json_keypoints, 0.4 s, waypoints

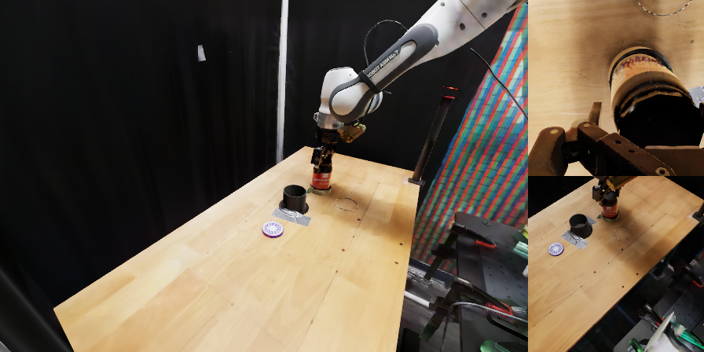R 648 -50 94, 2 0 -100, 1 100 0, 88. Camera 363 662 460, 55 -69 -48, -78 -63 1
{"arm": {"points": [645.6, -49.4, 213.8, 648.0, -103.7, 94.0, 648.9, 3.9, 93.6]}}

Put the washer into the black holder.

{"arm": {"points": [617.6, -54.2, 297.9, 612.8, -107.8, 177.9, 616.2, -0.3, 178.0]}}
